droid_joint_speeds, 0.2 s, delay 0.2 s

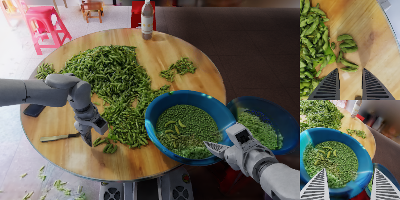R joints -139 -62 65 -168 114 -64 -56, 363 -259 231, 76 2 -65, 34 -86 37, 119. L joints -25 52 135 -109 -10 13 -57, 462 233 36, 0 0 -100, -80 59 0, 62. Camera 37 20 825, 63 -4 -77, -3 -100 3

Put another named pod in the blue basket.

[0.00, 0.00, 0.00, 0.00, 0.00, 0.00, 0.00, 0.01, 0.03, -0.03, 0.01, 0.12, 0.10, -0.26, 0.01, 0.47]
